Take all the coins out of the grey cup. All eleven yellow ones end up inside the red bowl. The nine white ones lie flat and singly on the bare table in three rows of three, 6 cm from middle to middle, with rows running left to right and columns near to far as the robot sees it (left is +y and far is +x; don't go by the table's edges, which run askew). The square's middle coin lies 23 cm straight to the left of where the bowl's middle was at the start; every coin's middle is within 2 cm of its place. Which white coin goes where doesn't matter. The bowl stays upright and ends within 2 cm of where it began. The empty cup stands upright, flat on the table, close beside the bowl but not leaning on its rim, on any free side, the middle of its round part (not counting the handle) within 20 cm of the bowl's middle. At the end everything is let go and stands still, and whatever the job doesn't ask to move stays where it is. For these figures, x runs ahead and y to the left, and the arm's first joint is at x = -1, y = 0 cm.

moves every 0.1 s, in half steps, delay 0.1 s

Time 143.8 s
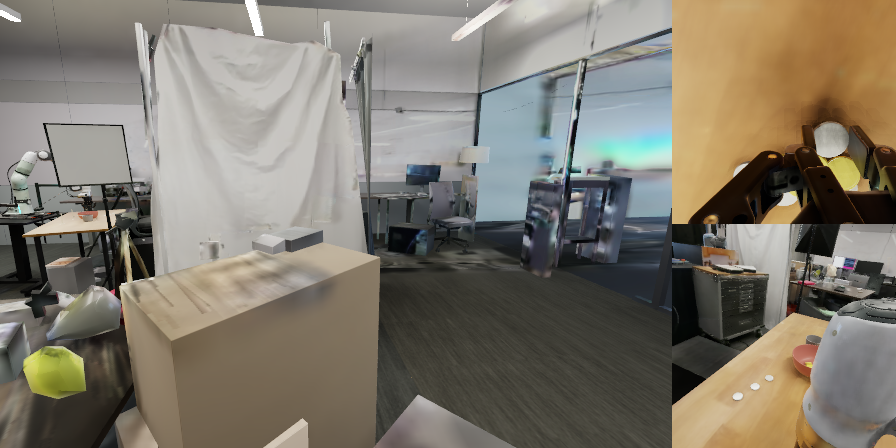C512 R000645999501600502568498574027e000493999

R573408469496416501490
R566428471496424501490
R557444473496434501490
R534460478496456501490
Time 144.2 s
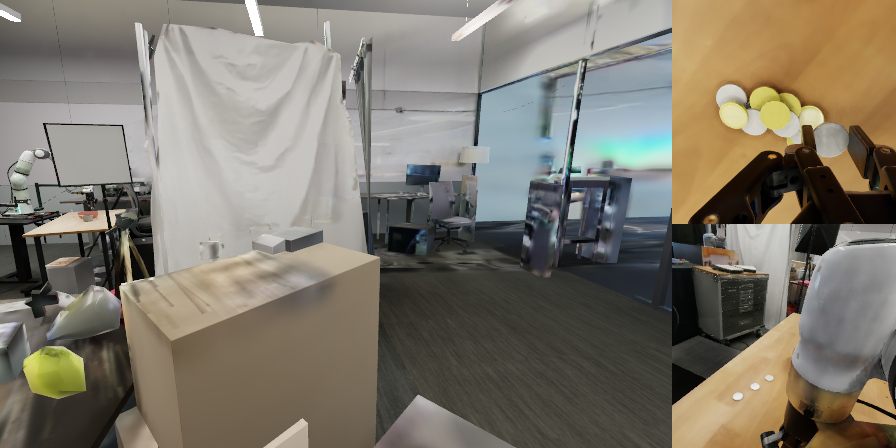C512 R000634999501600502539498592027e000489999

R519470485496472501490
R509476486496482501490
R506478486496486501490
R507478485496488501490
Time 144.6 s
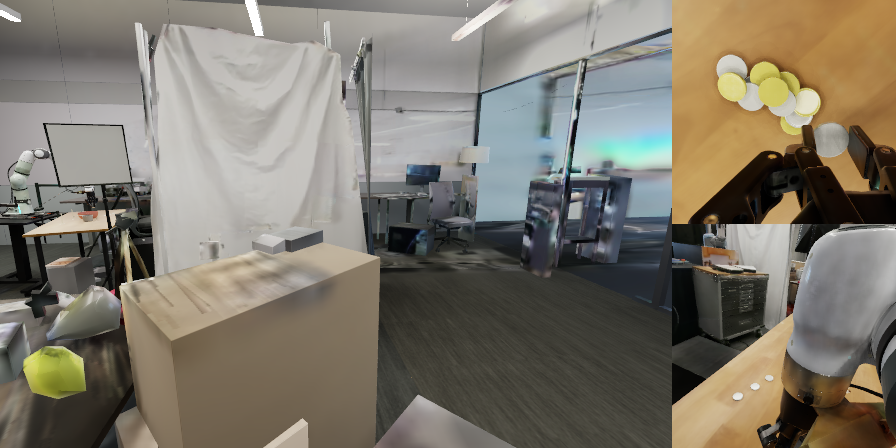C512 R000633999501600502528498596027e000489999

R508478482496490501490
R509478483496494501490
R505482487
R502488493
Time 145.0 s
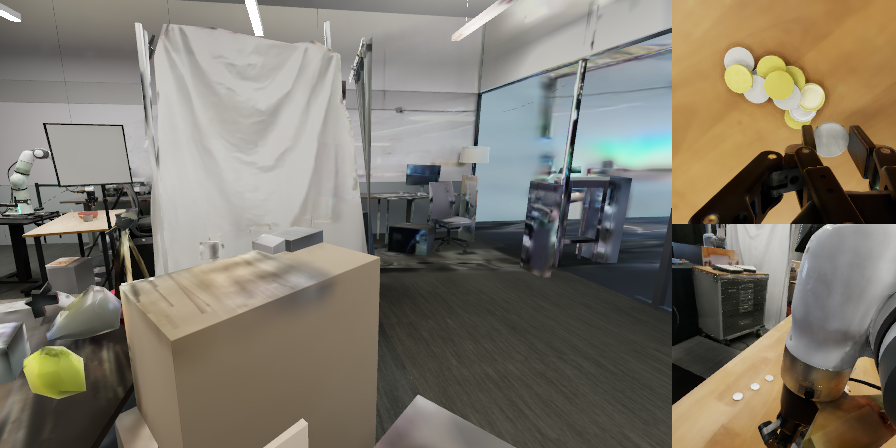C512 R000631999500600500525500597027e000489999

R500496497
hold
R499504499
R499504499
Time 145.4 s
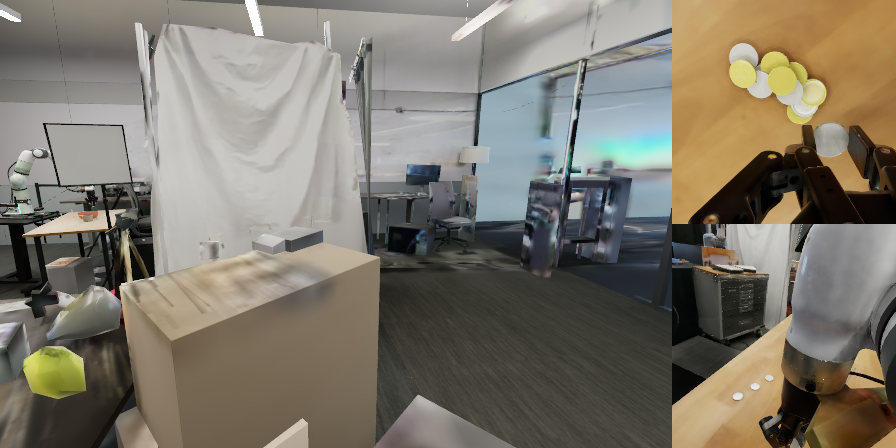C512 R000629999500600500524500597027e000488999

R499504499
R497504500
R497504500
R499504501
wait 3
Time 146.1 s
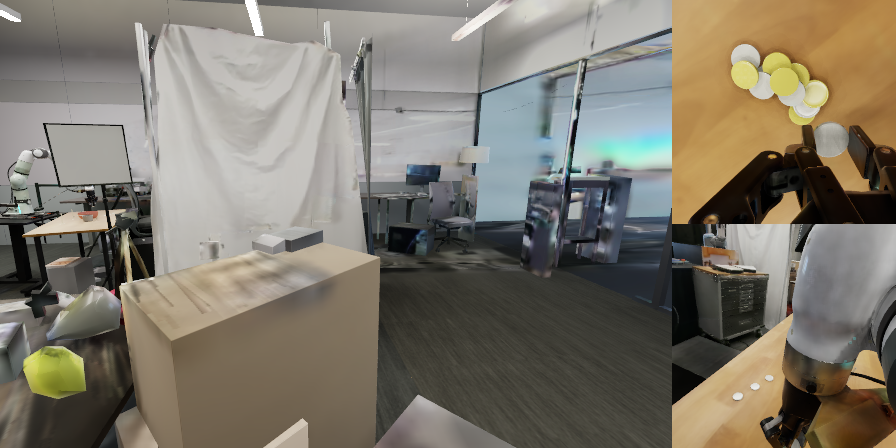C512 R000630999500600500524501597027e000488999

hold
R528506498500488500490
R557510493500476500490
R602518488501458499490
R639526481500446500490
R662532481501438501490
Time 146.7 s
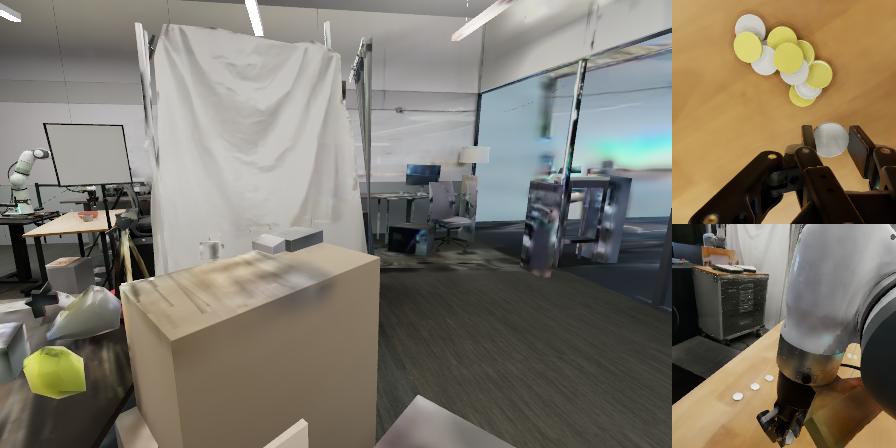C512 R000630999501600499511500599027e000490999

R673538485500434503490
R666554491501436504490
R657568497501438504490
R614582504503456503490
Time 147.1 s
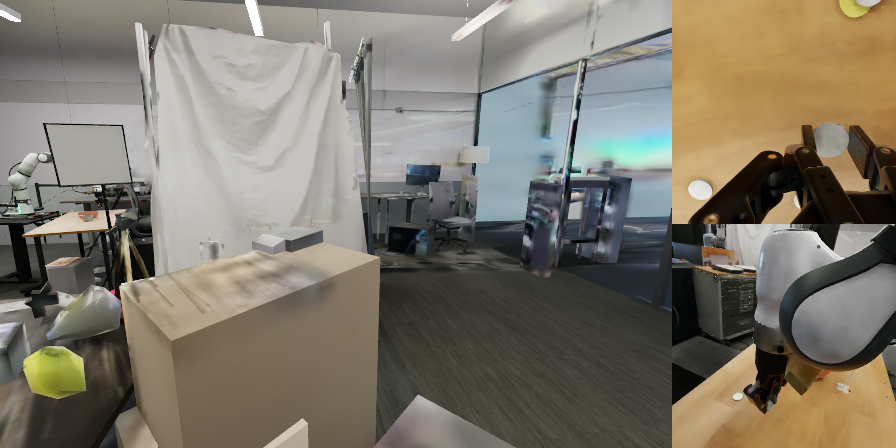C512 R000633999501600499478502598027e000501999

R579590510503472503490
R545574515503486503490
R526550516504492502490
R519526515504496502490
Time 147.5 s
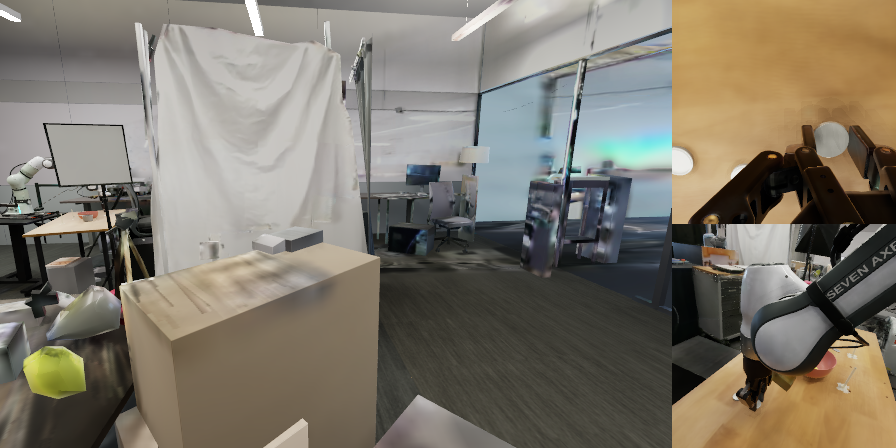C512 R000645999500600498464502593027e000514999

R518512510
R515506507
R514506506
R511508506
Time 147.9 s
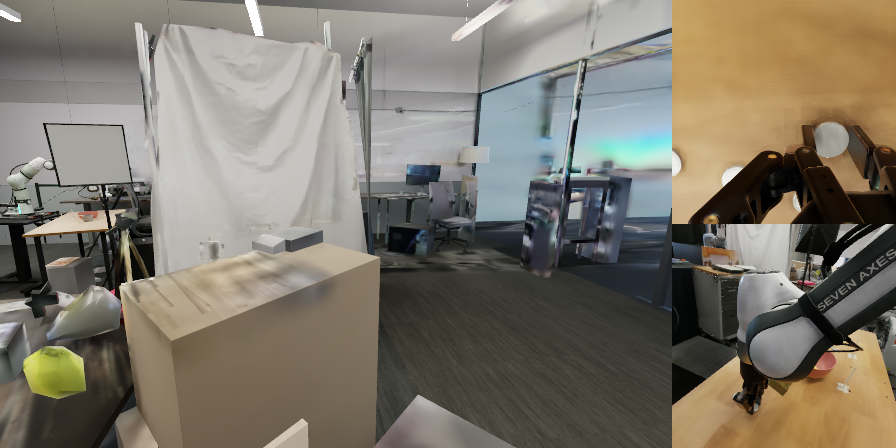C512 R000647999500600498464502593027e000516999

R510508504
R510506504504498502514
R510504504504498502514
R511502506504500502514
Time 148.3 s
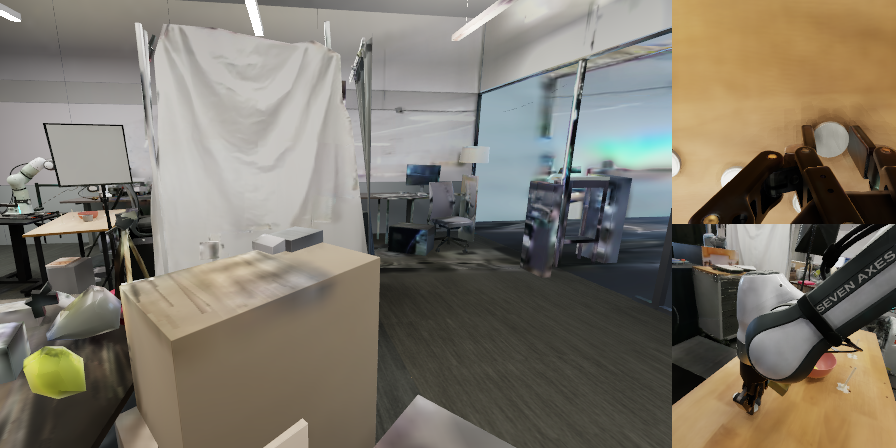C512 R000648999500600498463502593030e000517999

R510502504504500502507
R507470502
R500438500501498501500
R448426489500478500500
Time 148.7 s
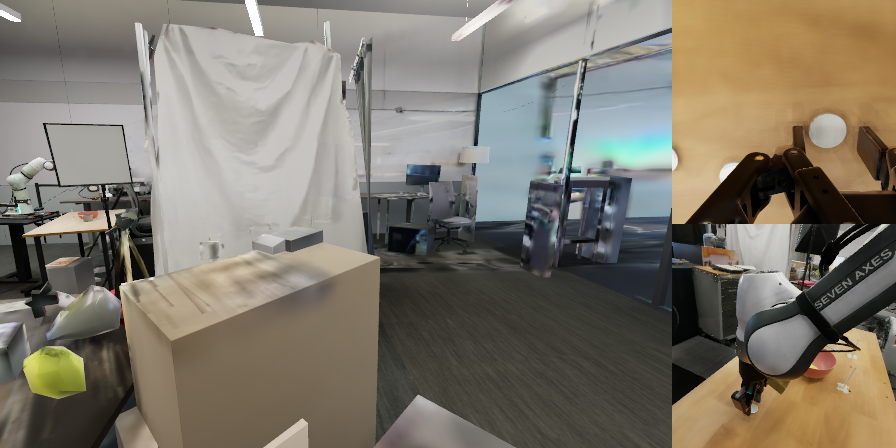C512 R000647999500600500463500593040e000516999

R394424482500460500500
R338442469499444501500
R306460461500436500500
R289472452500432500505
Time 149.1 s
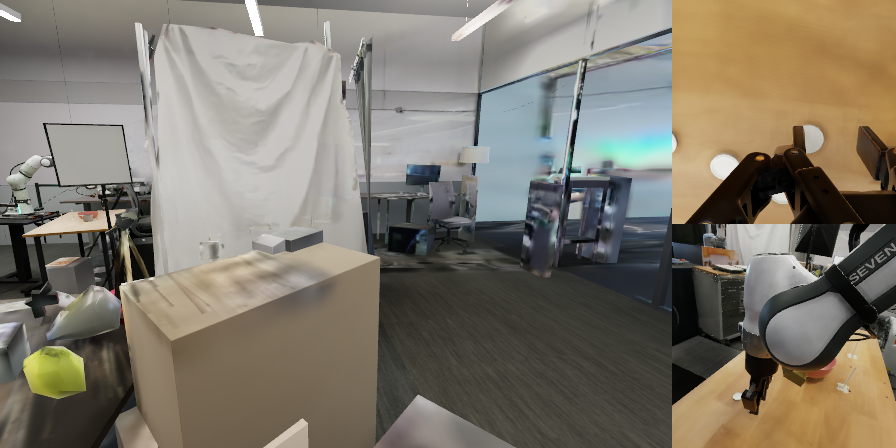C512 R000640999500600500445500584040e000507999

R283478446501430499505
R288484445501432499505
R293488445502432496500
R341512455502450496500
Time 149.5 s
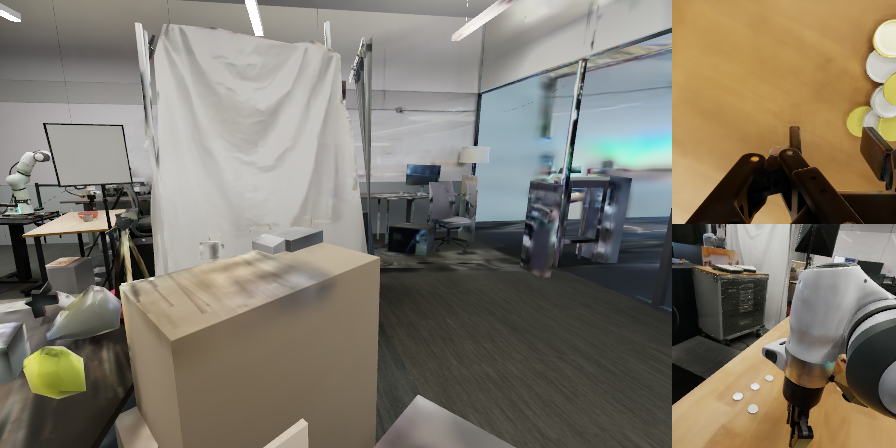C512 R000641999498600499419499559046e000494999

R386534465502466496500
R436532476502482496500
R468526484502492496500
R489518488
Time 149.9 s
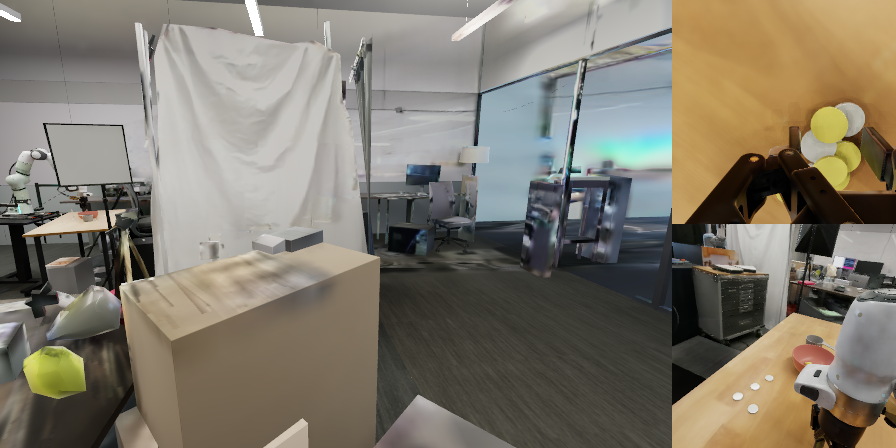C512 R000646999498600499410499543046e000490999

R497514491
R497512494
R499510496
R499506496
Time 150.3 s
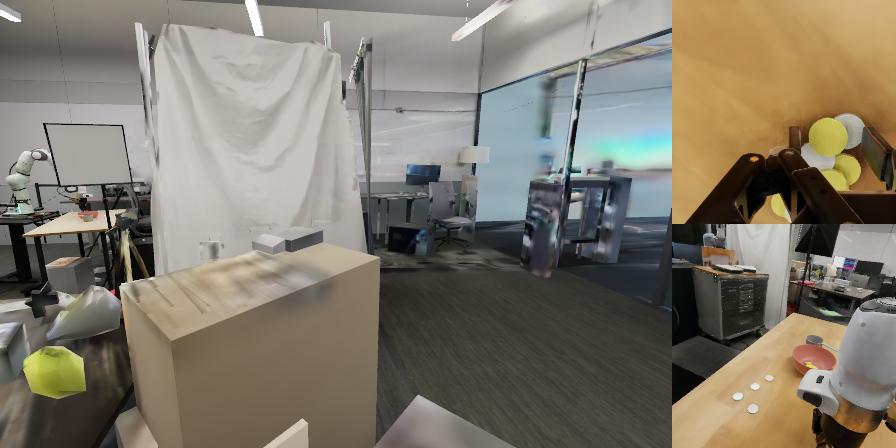C512 R000648999498600499409499542046e000491999

R500504497
hold
hold
hold
hold
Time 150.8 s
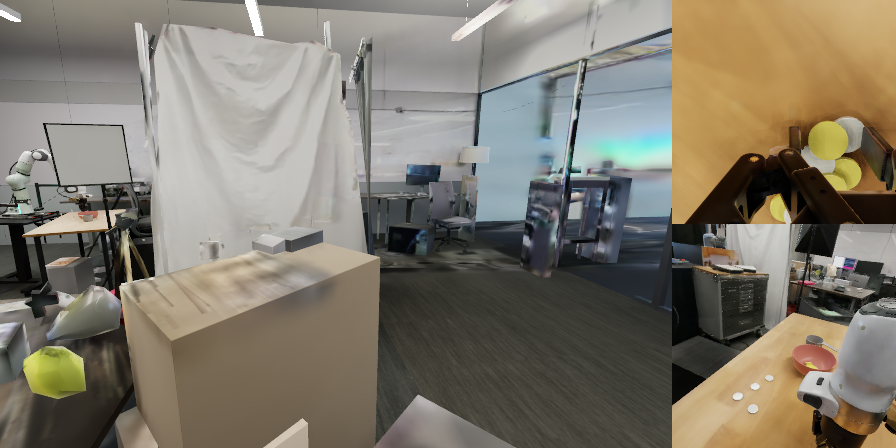C512 R000649999499600500409499542046e000492999

hold
R494498497
R494498497
R494498497
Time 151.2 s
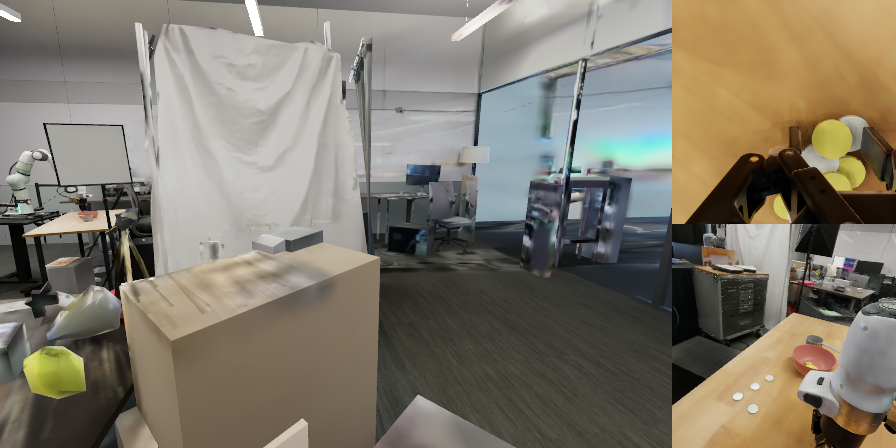C512 R000649999500600500409500542046e000492999

R494498497
R494498497
R494498497
R494498497
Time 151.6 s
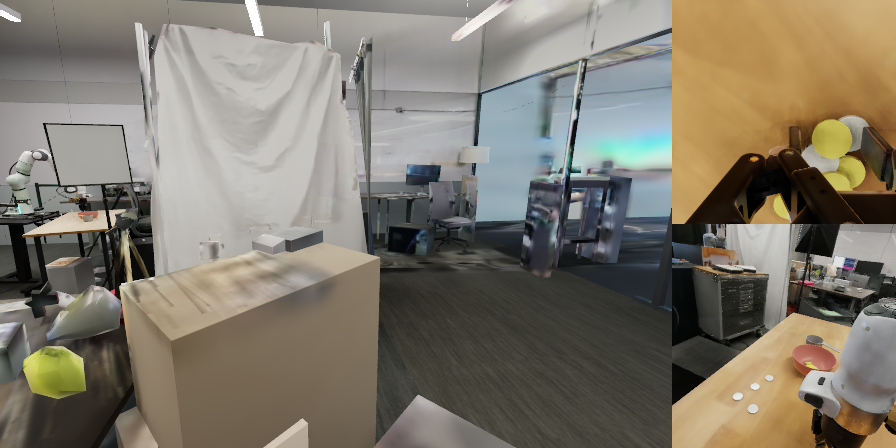C512 R000649999501600500409501542046e000491999

R494494497
R494490497
R496490498500500500460
R497492500500500500460
R501492501500502500460
R503494500500502500466
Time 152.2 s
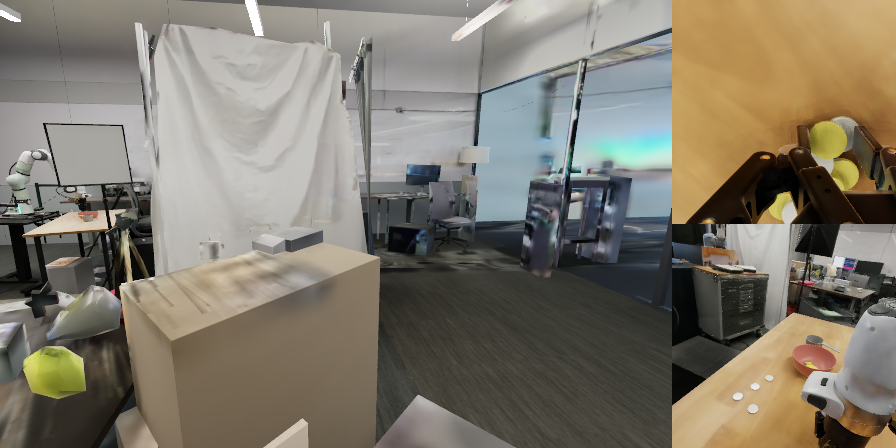C512 R000648999500600500409500542031e000491999

R510464496501508501473
R513430493501514501473
R530412474501546501473
R543406459501576501490
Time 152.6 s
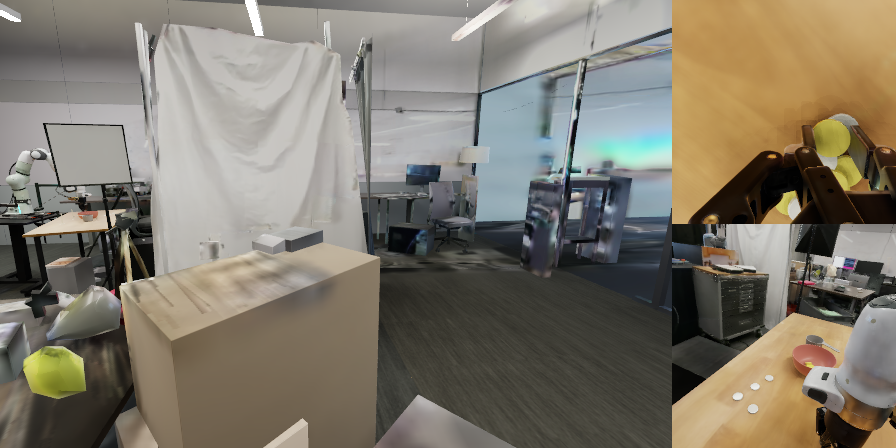C512 R000645999501600500411501545027e000489999

R551414446501598501490
R554428441501606501490
R549446450501594501490
R542458463503582503490
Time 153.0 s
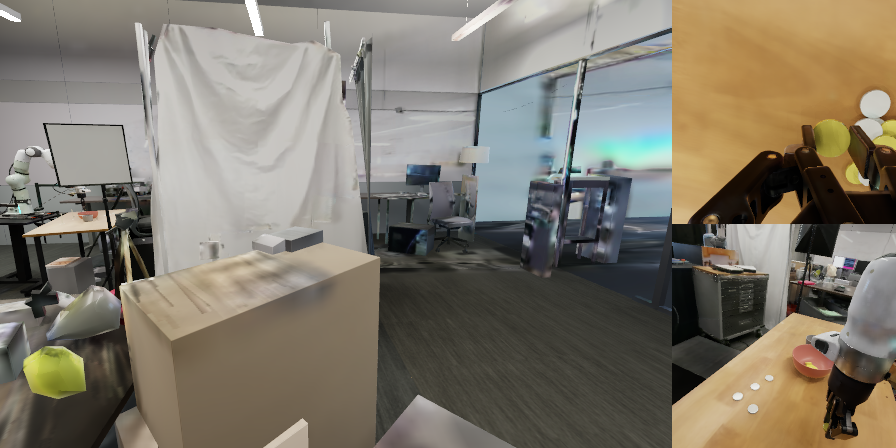C512 R000633999502600500440501580027e000484999

R526474487501554504490
R513484502501530504490
R505490511501514504490
R502492514503508503490
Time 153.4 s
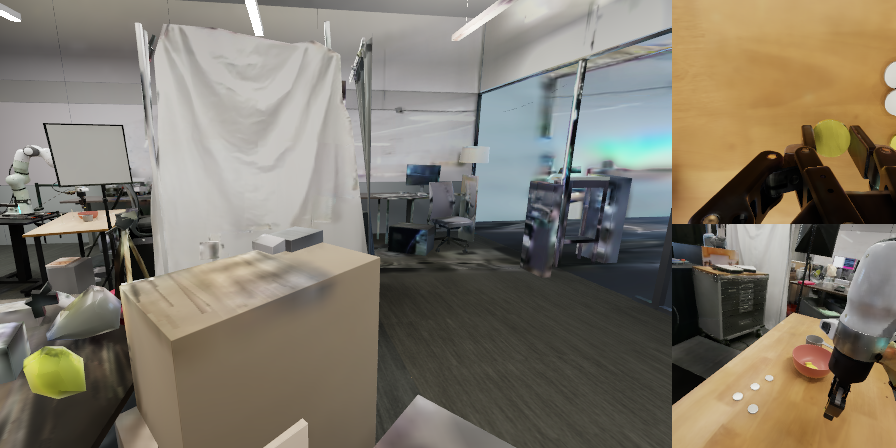C512 R000630999502600499463501593027e000483999

R504494513503506503490
R503494511503506503490
R503494509
R503496506
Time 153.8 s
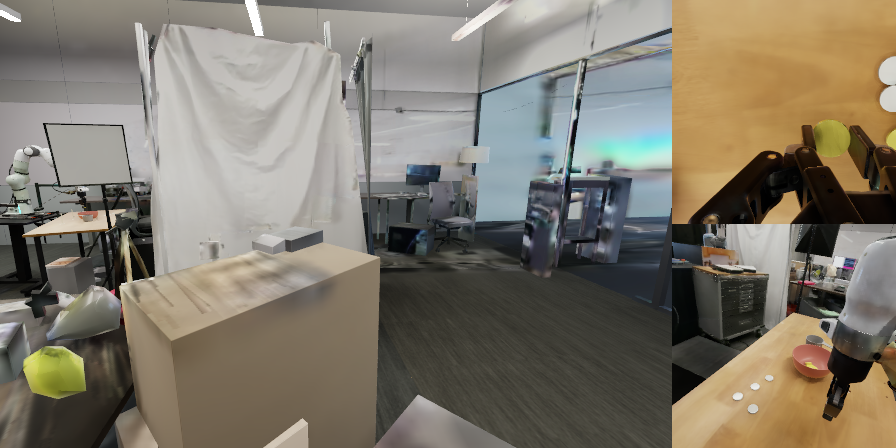C512 R000629999501600500465500594027e000483999

R503498503
hold
hold
hold
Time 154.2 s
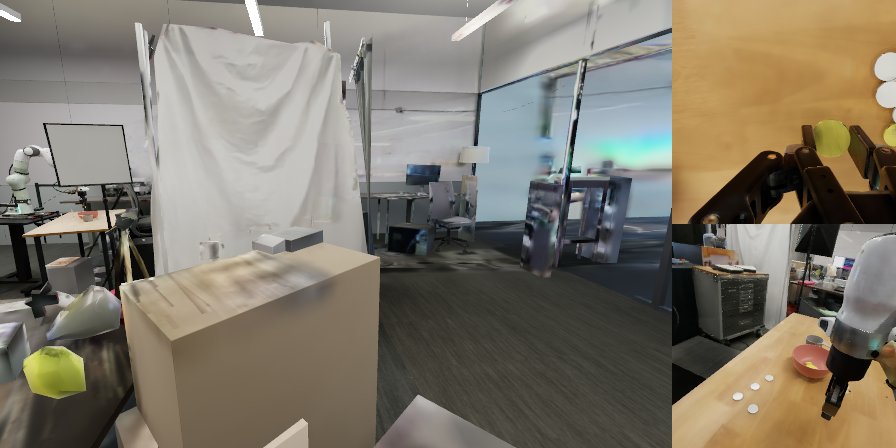C512 R000629999500600500466500594027e000483999

hold
R519500479500496500490
R539496457
R573492425500490500490
R597492399500484500490
R616496384500482500490
R623500380500480503490
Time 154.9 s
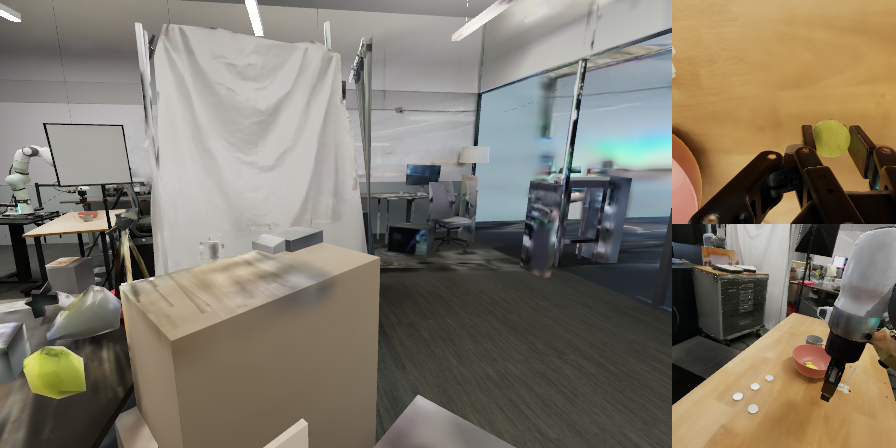C512 R000625999501600500464500593027e000483999

R625504381500480503490
R626506386501480501490
R627508387501480501490
R630510387501478501490
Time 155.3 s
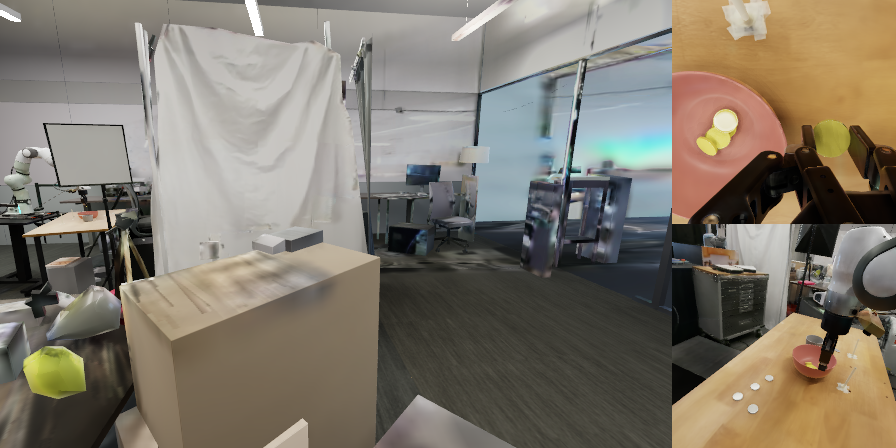C512 R000622999500600499458501591027e000488999

R624530393501480501490
R617550400501480501490
R585592430501486501490
R556626460501488501490
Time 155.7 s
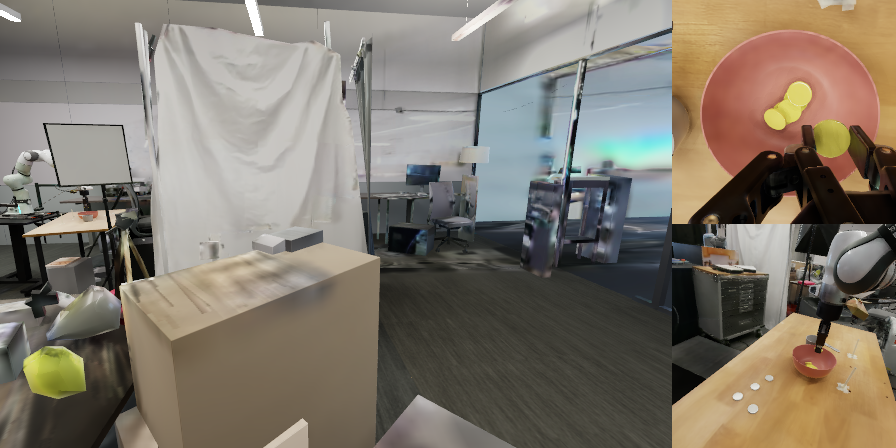C512 R000623999500600499452501588027e000496999

R534630484501492501490
R526618495501492499490
R524580496502494496490
R521544496502494496490
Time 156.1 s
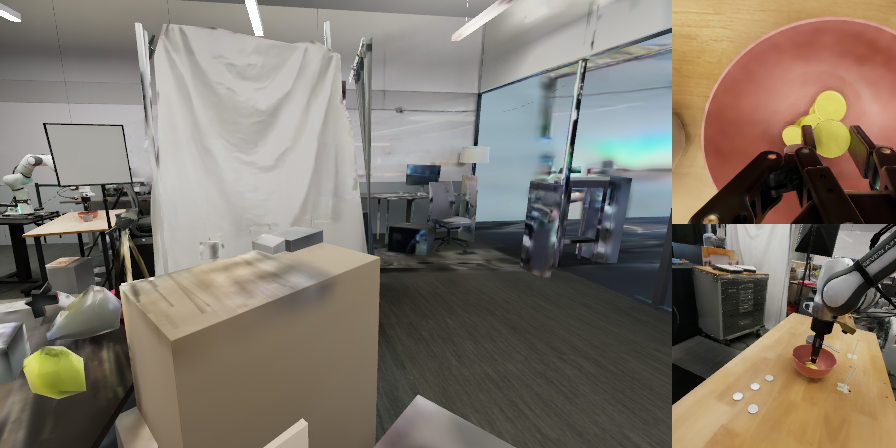C512 R000639999497600499450500587027e000506999

R521520496503494494514
R518510496503494494513
R516510496502494496513
R510512496502494496507
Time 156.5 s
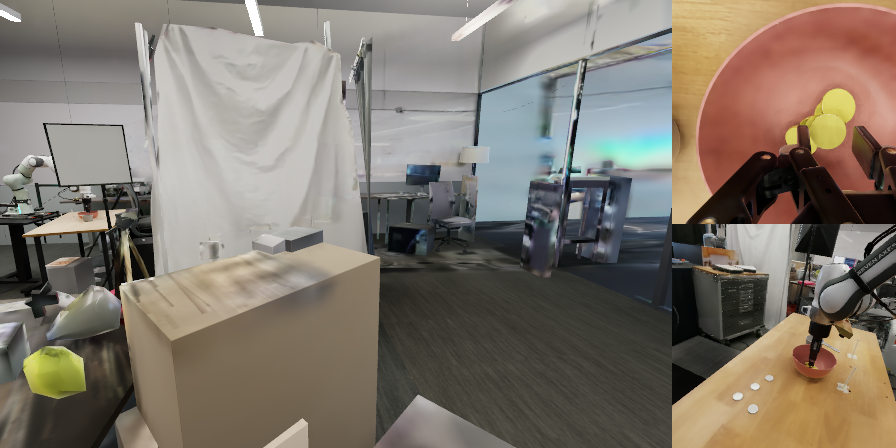C512 R000641999498600499450500586037e000509999

R509478495
R506444494
R486402514501496499500
R460368533501492501500
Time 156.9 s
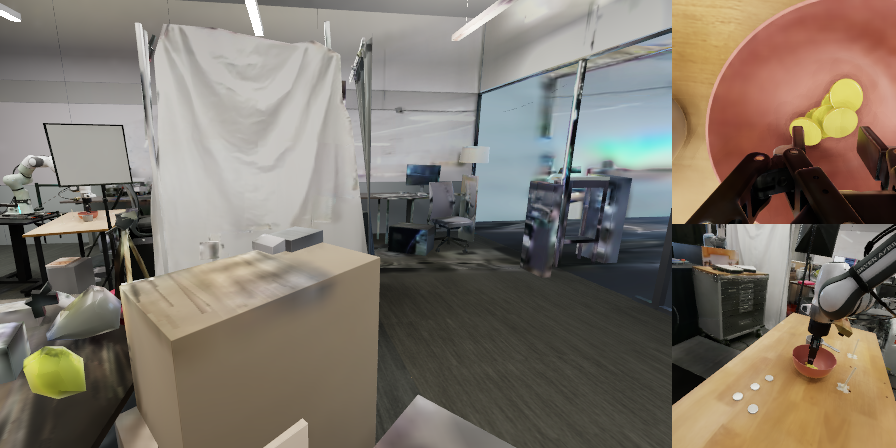C512 R000639999500600499448501585040e000507999

R411394571503484503500
R370434599501476504500
R339478615498476504500
R329504619497478503500
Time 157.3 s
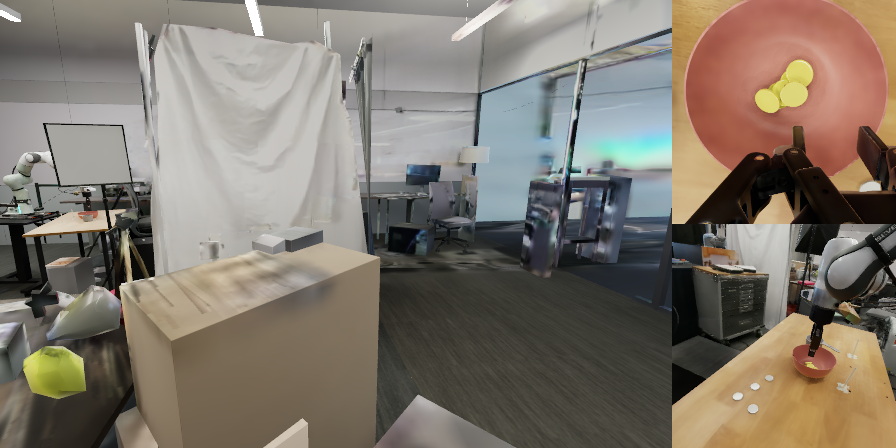C512 R000626999501600502442499581040e000498999

R329514616496482501500
R332514610494488500500
R336510606493492498500
R340506605494494497500
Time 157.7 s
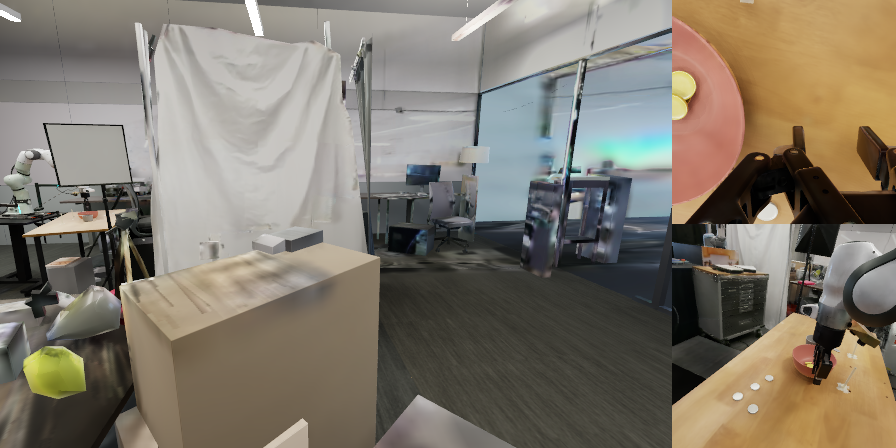C512 R000631999498600503433497575040e000490999

R343504602494494497505
R346504602494496497505
R356518595494496497505
R365532590496496496500
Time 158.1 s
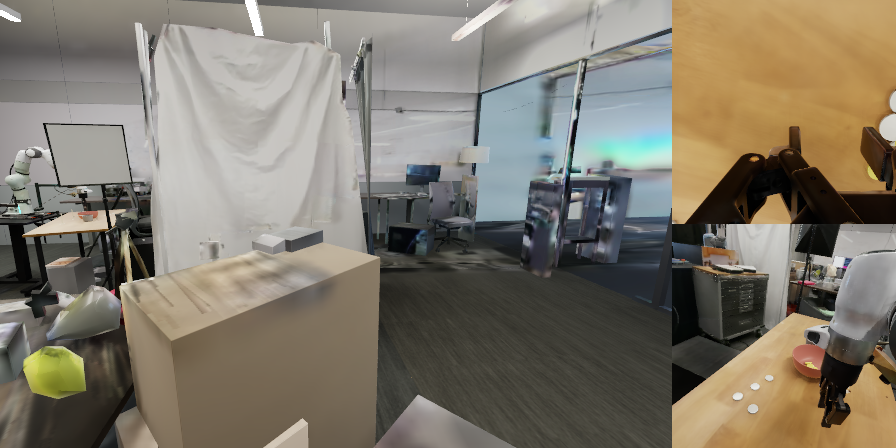C512 R000635999498600502430497572046e000486999

R401552558496498496500
R434568529496500496500
R469562505
R490554493
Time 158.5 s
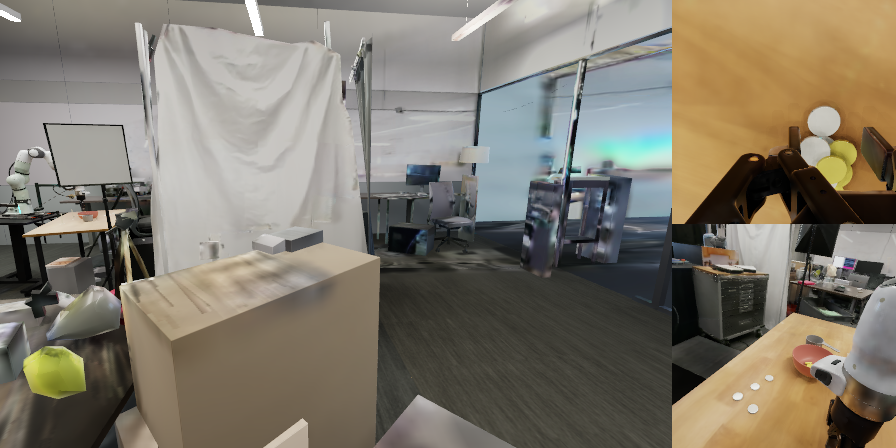C512 R000642999499600502428498570046e000486999

R499538490
R500524494
R501514499
R501510501
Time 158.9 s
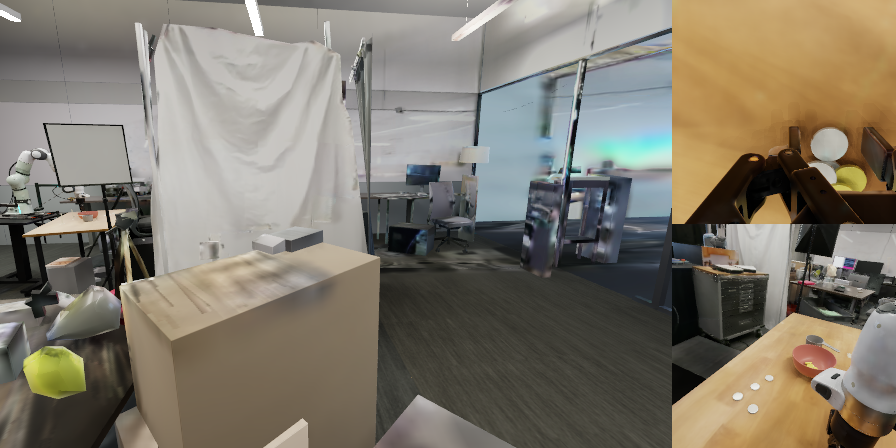C512 R000648999499600501429498570046e000490999

R501508501
R499506501
hold
hold
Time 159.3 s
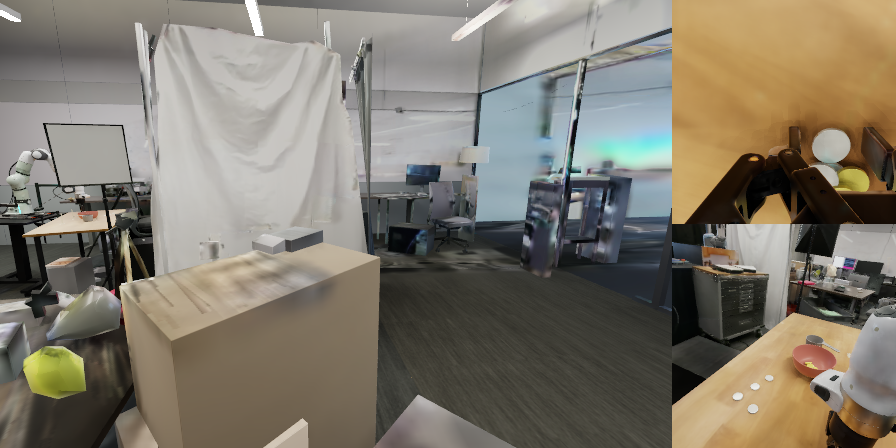C512 R000649999499600502429498570046e000490999

hold
hold
hold
hold
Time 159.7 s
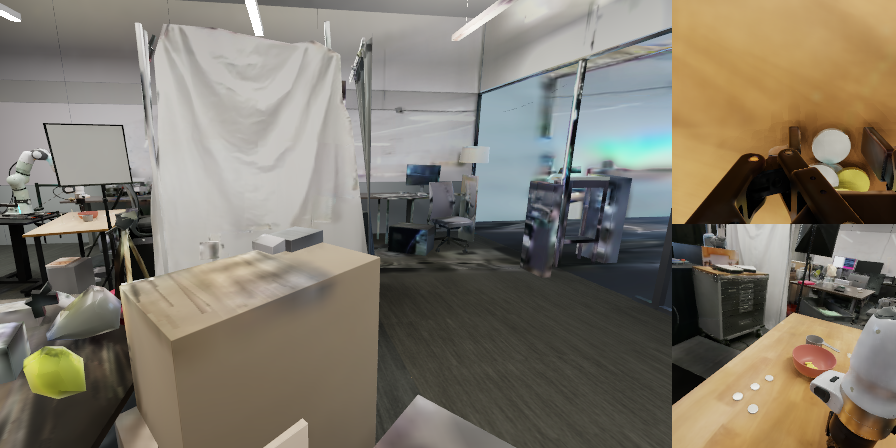C512 R000649999499600501429499570046e000490999

hold
hold
hold
hold
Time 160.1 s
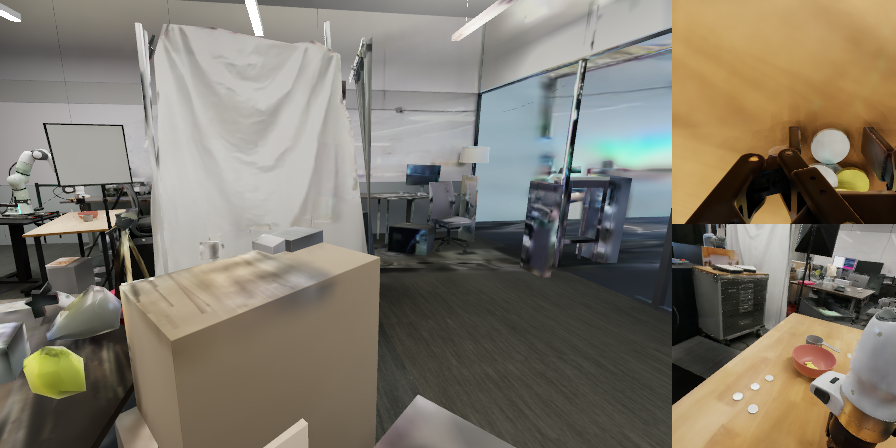C512 R000649999500600500429500571046e000490999

hold
hold
R499498499500500500460
R499498499500500500460
R499498499500500500460
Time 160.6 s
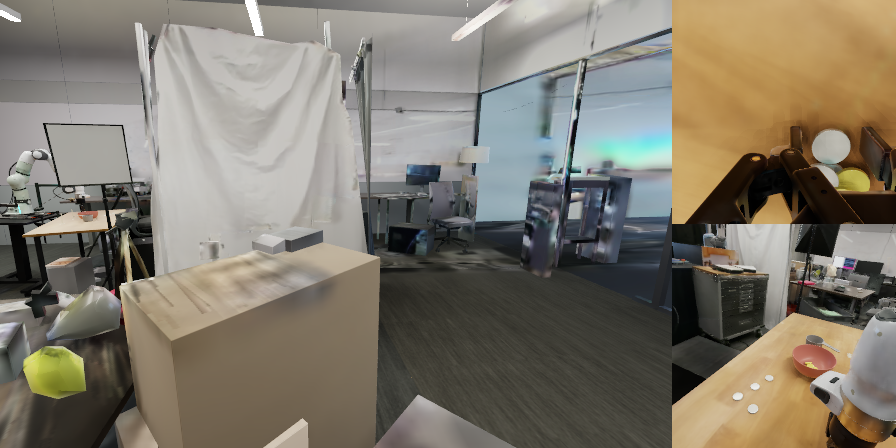C512 R000649999500600500429500571039e000490999

R499500496499500501466
R499468496499500501474
R500442494499500501474
R538422491499500501474
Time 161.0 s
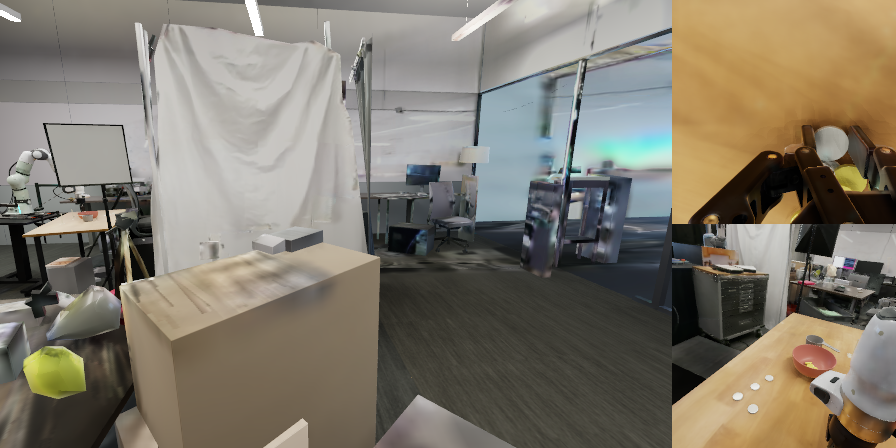C512 R000648999500600500429500570027e000490999

R574406491
R608410489
R628422489
R615442493503496506490
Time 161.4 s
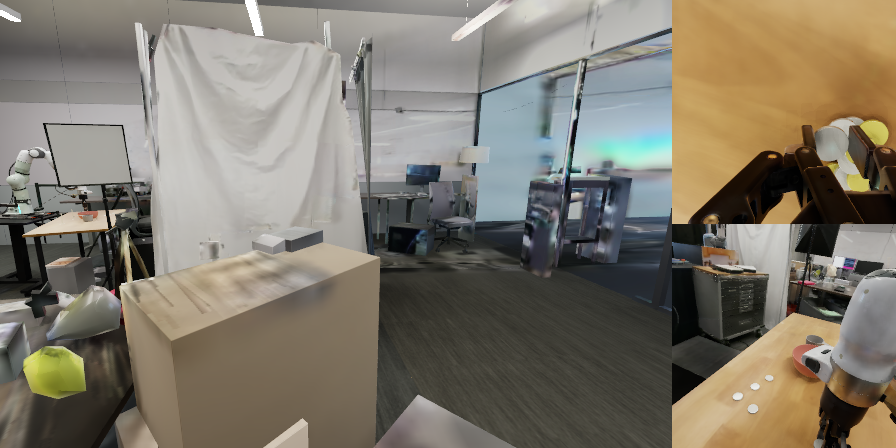C512 R000638999502600498430503572027e000487999

R595460501504496507490
R556482510504496507490
R528498515505496509490
R507504516505496509490
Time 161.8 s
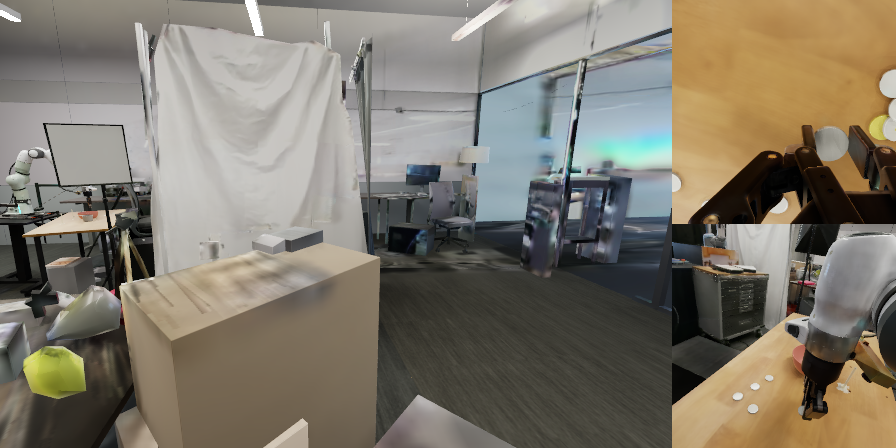C512 R000631999503600498430504572027e000487999

R500504514505496509490
R498500513504496507490
R498498510504496507490
R500498508504496504490
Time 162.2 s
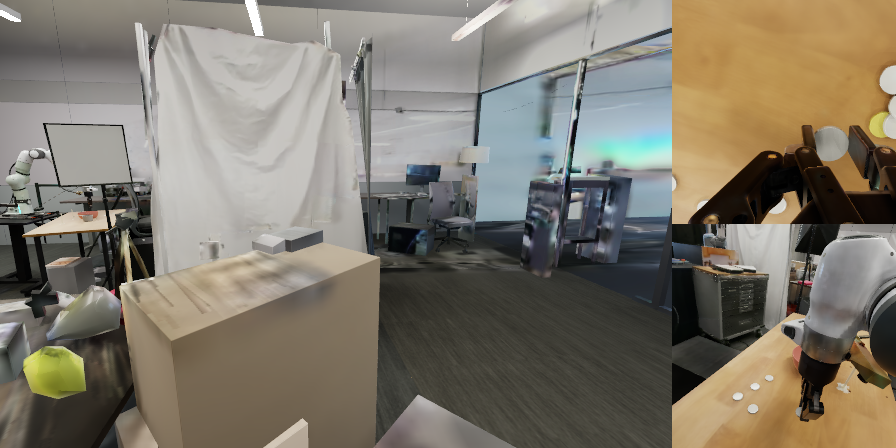C512 R000631999502600498430502572027e000488999

R501498504
hold
hold
hold
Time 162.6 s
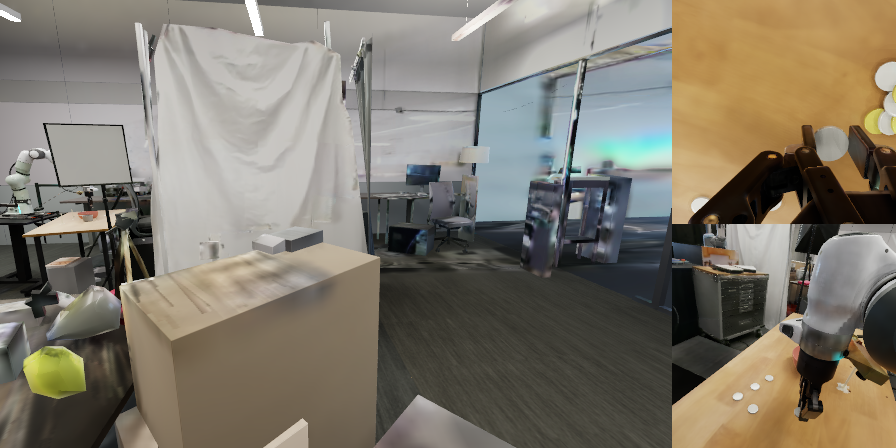C512 R000631999500600500429500571027e000489999

hold
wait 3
R530504497
R561510494
R609518490
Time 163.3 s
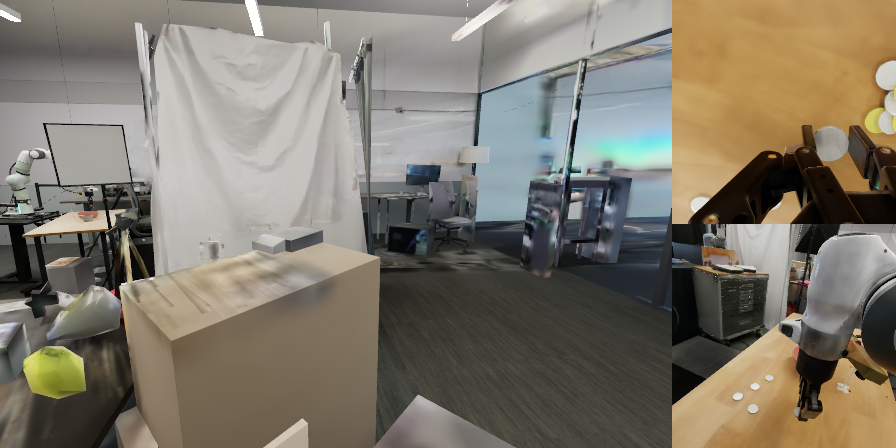C512 R000631999500600500429500570027e000490999

R645528487
R662548487
R666566489
R625586495
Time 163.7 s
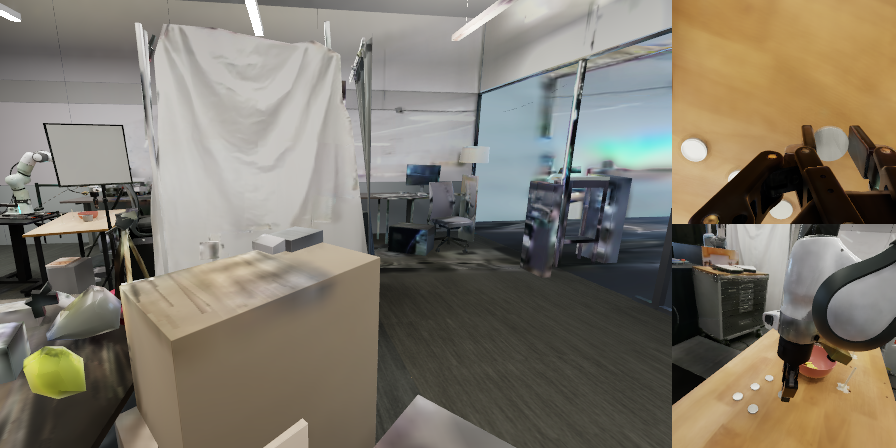C512 R000633999501600500429500570027e000498999

R586598498
R548580501
R528554504
R521528502
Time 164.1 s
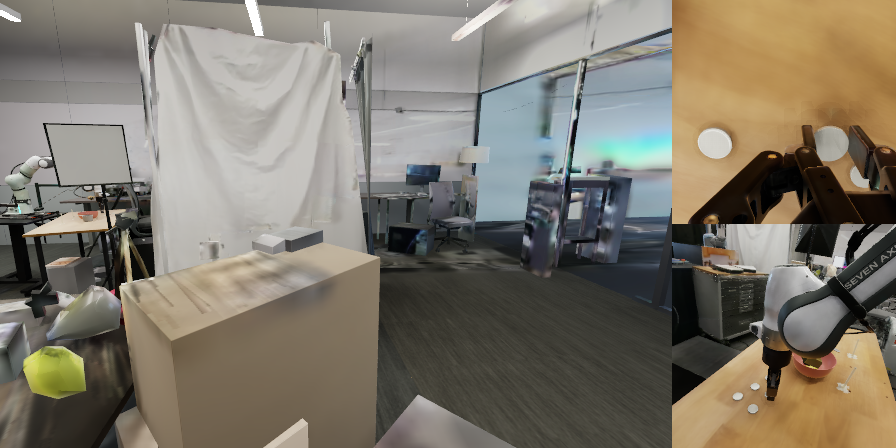C512 R000645999499600501429499571027e000511999

R517512500
R513504499
R510504499
R509504497
